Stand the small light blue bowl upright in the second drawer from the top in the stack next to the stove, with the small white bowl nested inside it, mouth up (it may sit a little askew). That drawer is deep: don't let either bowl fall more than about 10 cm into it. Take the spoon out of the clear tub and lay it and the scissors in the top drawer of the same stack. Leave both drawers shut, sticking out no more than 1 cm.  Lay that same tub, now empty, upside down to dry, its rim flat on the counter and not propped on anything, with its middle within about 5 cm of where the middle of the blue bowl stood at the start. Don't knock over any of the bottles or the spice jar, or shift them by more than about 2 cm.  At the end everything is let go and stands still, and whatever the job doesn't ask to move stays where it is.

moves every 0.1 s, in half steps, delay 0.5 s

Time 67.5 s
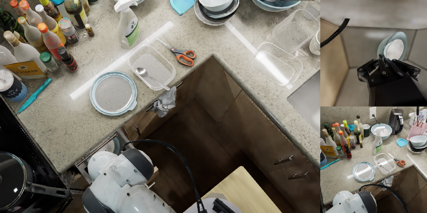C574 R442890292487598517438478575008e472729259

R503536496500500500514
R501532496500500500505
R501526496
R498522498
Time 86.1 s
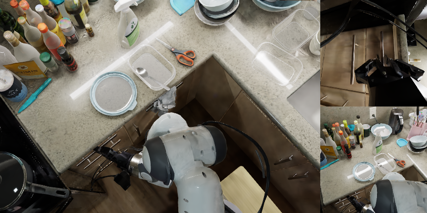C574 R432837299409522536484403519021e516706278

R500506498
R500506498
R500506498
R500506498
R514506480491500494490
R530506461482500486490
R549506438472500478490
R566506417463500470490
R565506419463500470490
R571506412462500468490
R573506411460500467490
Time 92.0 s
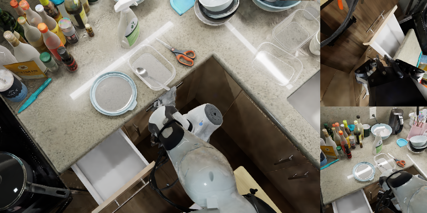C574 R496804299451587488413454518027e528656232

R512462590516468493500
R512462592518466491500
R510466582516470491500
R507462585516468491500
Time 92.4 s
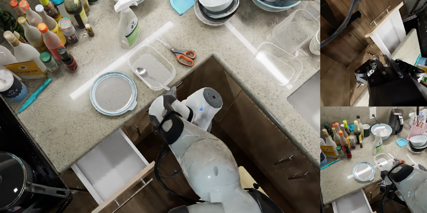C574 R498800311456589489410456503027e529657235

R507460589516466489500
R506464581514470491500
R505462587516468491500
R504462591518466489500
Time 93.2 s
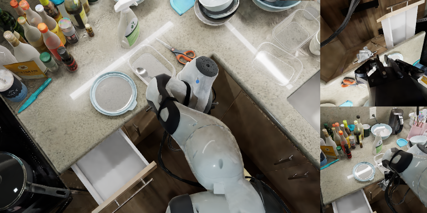C574 R503790333468595495411468469027e530660240

R483480586513472484500
R480486580511476484500
R481490576511478484500
R480490569511482486500
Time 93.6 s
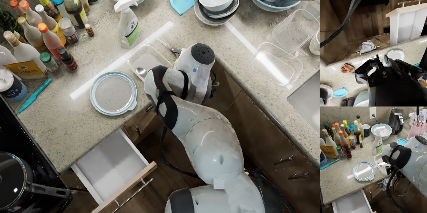C574 R504785344474596500415477453027e530661243

R485492554508486489500
R488492549506490491500
R491492543506490491500
R492490541506492491500
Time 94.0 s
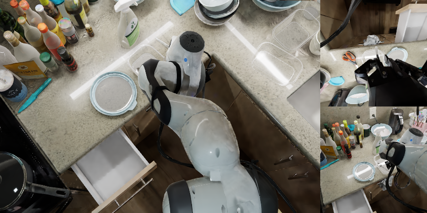C574 R503783354481598504421487440027e529664247

R490490539506492491500
R489490536506492491500
R489490536506492491500
R489492535506494491500
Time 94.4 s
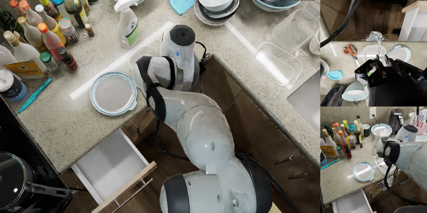C574 R500783360484599506425492435027e527666250

R492492529505496493500
R495492525503498495500
R498492522
R498492520
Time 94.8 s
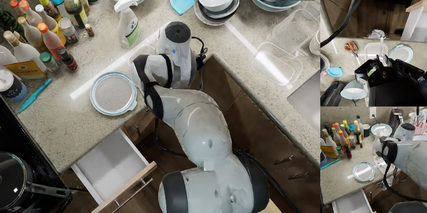C574 R499782363487599508427496432027e527668252

R498492518
R497492516
R496492511
R496494507
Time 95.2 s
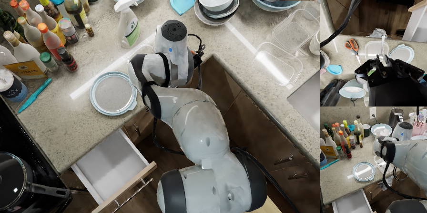C574 R499782365488599509429498430027e526668253

hold
hold
hold
hold
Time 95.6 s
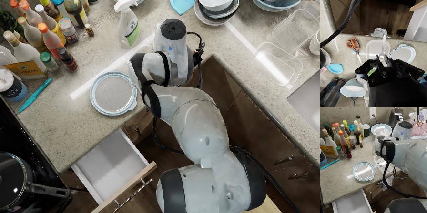C574 R499782367489599509429499429027e526669253

hold
hold
hold
R507530495493500493490
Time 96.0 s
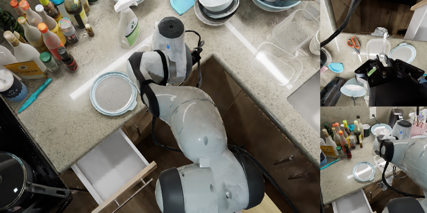C574 R498781368490599510429500430027e525669254

R516558493486498487490
R513556496488498487494
R508572502490498490496
R507580504490500490500
R507578504491500492495
R508584502495500495500
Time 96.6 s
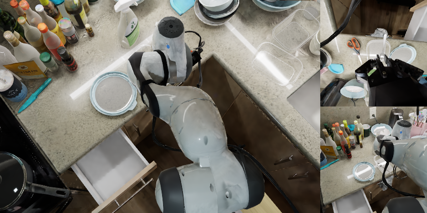C574 R499783367492599508429500430020e525670255

R508588502
R505564503
R518540493
R528516481
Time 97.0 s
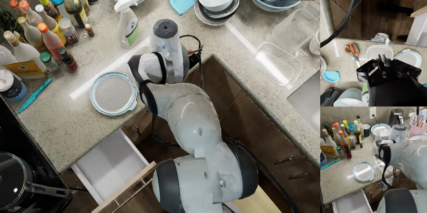C574 R501793366498600502429500429012e523675259

R541500467506498501500
R548494453506498501500
R548490444505496503500
R549486438505496503500
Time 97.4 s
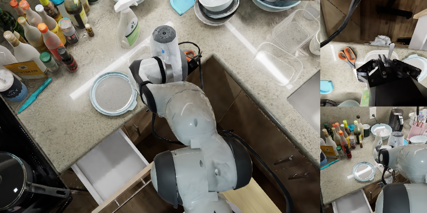C574 R503804364500600498429499429012e522679264

R537484448505496505500
R525486458505496505500
R507472475505496505500
R495458487505496505500
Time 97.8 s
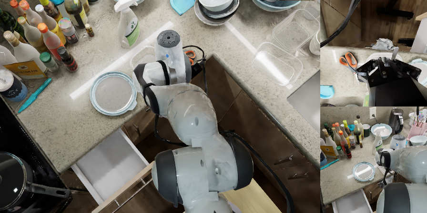C574 R508808362502600498428500430012e523679264

R476424497503494505500
R459396502502492502500
R436394491496484499516
R422402482495478497516e487470463
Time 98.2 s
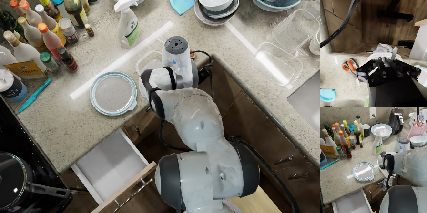C574 R513807357502600498428500430012e525675260

R439436480494482499513e493478474
R467468483496488499500
R492490488
R504498493
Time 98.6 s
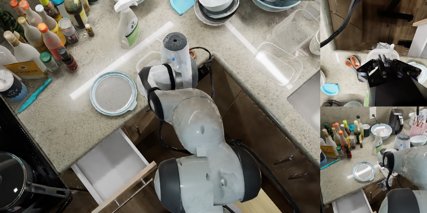C574 R511799358503600499429501429014e524673258

R503498495
R503498495
R503498495
R501498494
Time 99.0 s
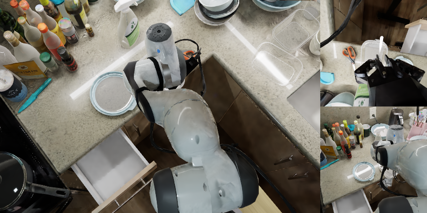C574 R502789357504600497435500424028e522670254

R499498496
R499498496
R499498494
R501498494
R501498496
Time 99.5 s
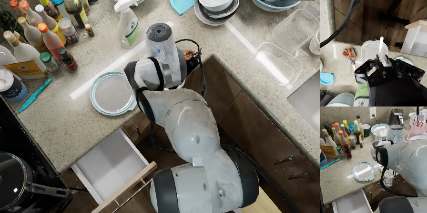C574 R503789356504600496435500424028e522670254

R501498496
hold
hold
hold
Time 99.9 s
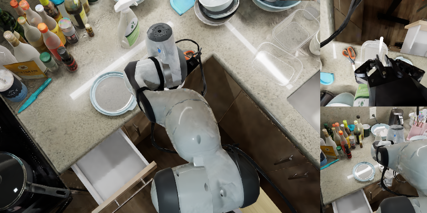C574 R503789356504600496435500424028e523670254

hold
hold
hold
hold
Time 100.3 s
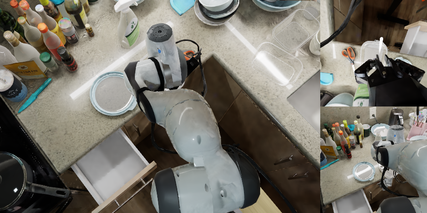C574 R503789356504600496436500424028e523670254

R500526502
R500550500
R502568502
R501576506
R502574511
R501556515
R501546516
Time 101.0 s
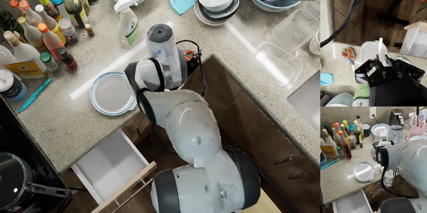C574 R503790355504600496436499423028e523669254

R503536517
R503534517
R503534515
R504536513
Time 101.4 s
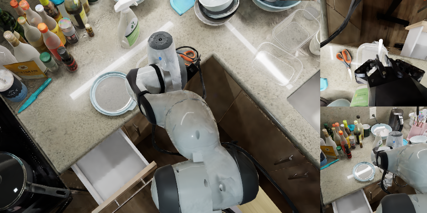C574 R503798353504600495436498423028e523671256

R502536513
R502536513
R501530515
R503524515
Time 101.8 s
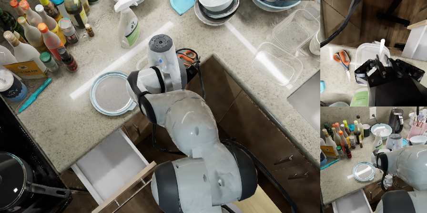C574 R503802353503600495436498423028e523673258

R503518515
R503516515
R503514515
R503514515
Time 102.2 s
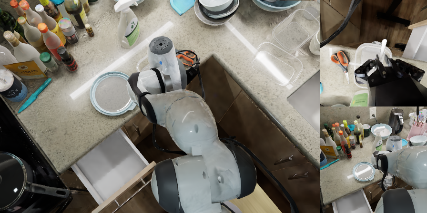C574 R503805353503600495436498423028e523674259

R502514513
R500510510
R496506509
R496500507
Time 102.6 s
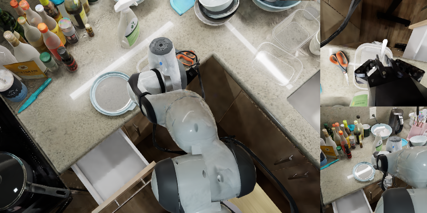C574 R503806353503600495436498423028e523675260

R495498507
R497496504
hold
hold
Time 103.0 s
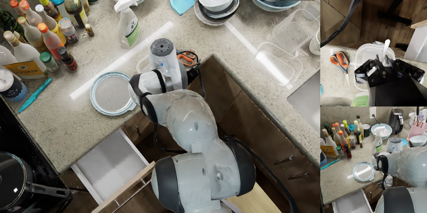C574 R504808354503600496436499423028e523676260

R503500496
R503500496
R501500496
R501500496
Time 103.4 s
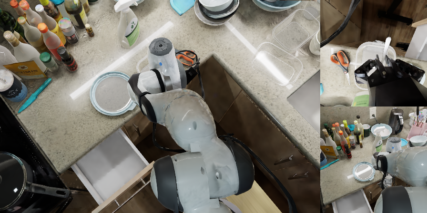C574 R503808355504600497436500424028e522676261

R501500496
R499500496
R499500496
R501500496500502500472
R501498496500502500472
R500498498500502500476
R500498498500500500486
R500498498500500500490
R500498498500500500490
R500498498500500500490
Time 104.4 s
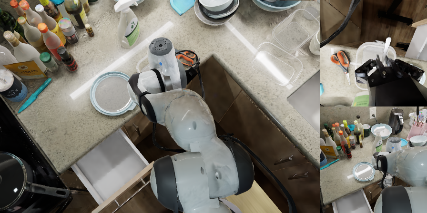C574 R503808355504600497435500424020e522676261

R500498498
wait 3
R501468494
R504436491
R507396485
R508362481
R492374460499504504490
R474398438501506506490
R460430425498508508490
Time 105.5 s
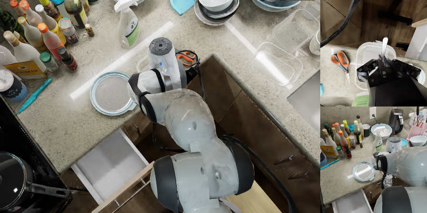C574 R503807355504600496435500424010e522675260

R446468416498510508490
R438490412498510510490
R432504411500512510490
R444506432502510509490
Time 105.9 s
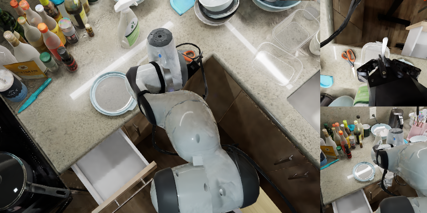C574 R504793354506600497435501424010e523670254

R445506438504510509490
R441506437506510509490
R436506434506512511490
R446504444506510509490
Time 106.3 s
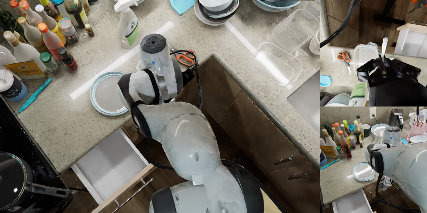C574 R497785343503600494431498427010e522663244

R447502440504510509490
R445504438504510509490
R440506431504510509490
R450504443506508509490
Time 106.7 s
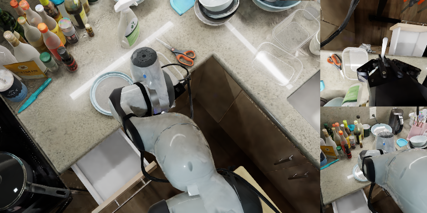C574 R489787333501600493428496430010e520660240

R453504438504506509490
R456506434505506507490
R454508425503506507490
R461504439503506507490
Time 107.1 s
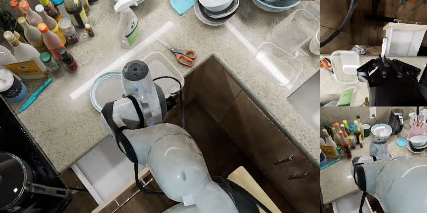C574 R482789323499600492426494434010e519658235

R462506435503504507490
R465508432503504507490
R462510423503504505490
R468508436503504505490
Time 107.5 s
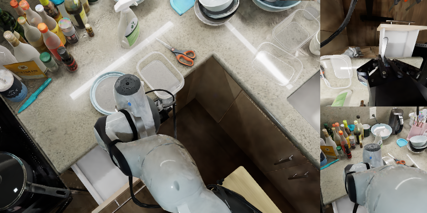C574 R475791313498600491424493435010e518657231

R466508434503502505490
R465508432501502504490
R462510425501504506490
R465506440503504507490
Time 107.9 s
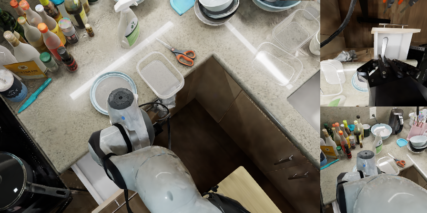C574 R470794302497599489423491436010e517656227

R466508438503504505490
R464508434503502505490
R460512425501502504490
R466508438503502505490
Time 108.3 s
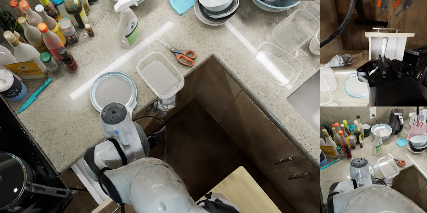C574 R466797291498599486423490437010e516655224

R460520447503504507490
R454532456505504507490
R448546455504504509490
R453540468503502507490
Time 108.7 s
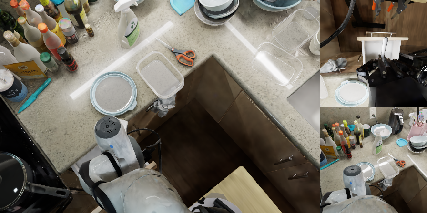C574 R462800280498599484423488437010e515654221

R451556492502502509490
R447566518506504509490
R442580533506504509490
R449572533504502509490
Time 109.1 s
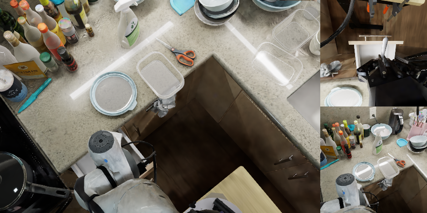C574 R458803270498599484423488437010e513654220

R445578540508502512490
R444582546511502515490
R443590550515502515490
R453572540512500513490
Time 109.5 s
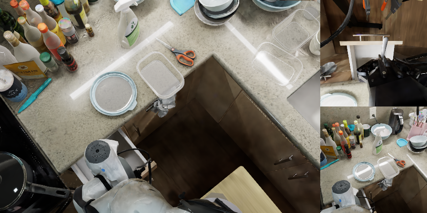C574 R453810267496599485423488437010e510656225

R456576538515500515490
R457580542520500520490
R459582543524502521490
R466592536524502521490
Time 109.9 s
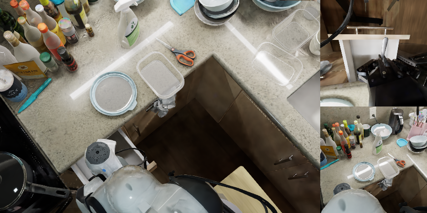C574 R448820270492599489423487437010e505662236

R471596531524500521490
R476576526519500516490
R481556523514498511490
R483532523511498508490
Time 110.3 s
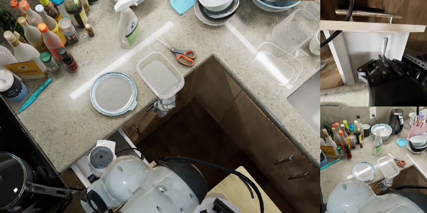C574 R444830274485599496424486436010e499671245

R485516524511496506490
R487506522509496506520
R490502518507496504520
R493502517507496504519
